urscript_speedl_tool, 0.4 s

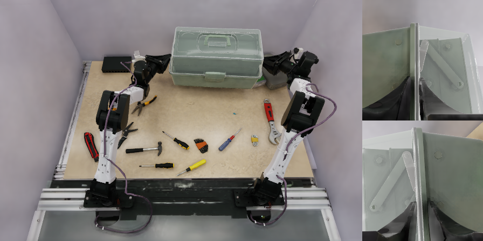R 390 778 758, -64 13 76, 12 99 -6, 14. L -61 794 795, 46 -2 89, -3 -100 -1, 13. Camera 972, 0 88 48, 100 0 0

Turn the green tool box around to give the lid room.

speedl(in_tool([-0.045, 0.000, -0.059, -0.01, 0.00, 0.02]), a=5) # right
rq_move(255) # right
speedl(in_tool([-0.016, -0.001, 0.034, 0.00, -0.15, 0.01]), a=5) # left
rq_move(254) # left
